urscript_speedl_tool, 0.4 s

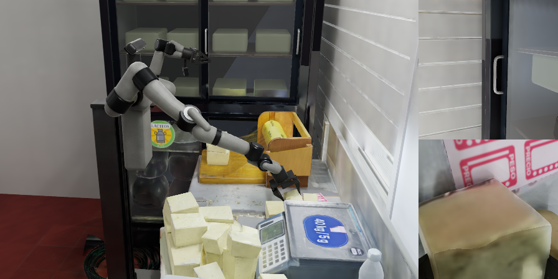R 331 803 1537, 48 87 2, 87 -49 3, 65. L -13 363 2199, 93 29 23, -24 1 97, 89. Camera 857, 0 34 94, 100 0 0

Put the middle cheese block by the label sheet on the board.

speedl(in_tool([0.014, 0.028, -0.112, 0.02, 0.01, 0.00]), a=5) # right
rq_move(130) # right
speedl(in_tool([0.000, 0.000, 0.000, 0.00, 0.00, 0.00]), a=5) # left
rq_move(3) # left
